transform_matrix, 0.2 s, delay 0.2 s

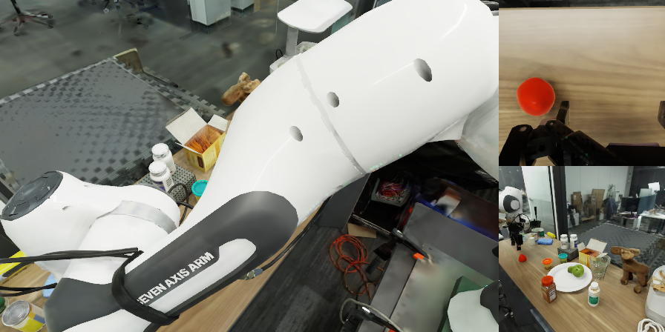R 514 430 60, -19 1 -98, 2 100 1, 82. Camera 285 415 644, 42 -51 -75, -77 -64 0
matrix: -0.981 0.017 -0.192 0.514 0.015 1.000 0.013 0.430 0.193 0.010 -0.981 0.060; gripper: 0.082

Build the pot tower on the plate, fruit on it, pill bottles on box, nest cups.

matrix: -0.977 -0.002 -0.211 0.518 0.000 1.000 -0.007 0.396 0.211 -0.007 -0.977 0.078
